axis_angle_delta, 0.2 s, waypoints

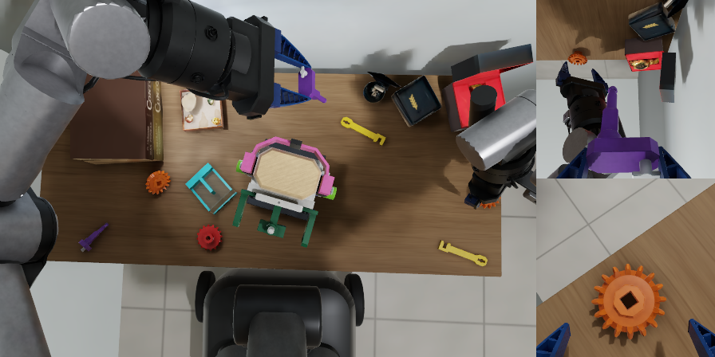R 328 -429 65, -27 -39 -88, -82 57 0, 78. L 461 -25 348, -1 -71 -71, 100 0 0, 41. Camera 292 5 858, 6 4 -100, 1 -100 -4

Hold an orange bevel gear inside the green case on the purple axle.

right position: -0.2 -0.2 -0.2; rotation: -0.95 0.27 -0.17 0.6; gripper: 7.9
left position: 0.0 0.0 0.0; rotation: -0.24 -0.82 -0.52 0.1; gripper: 2.8
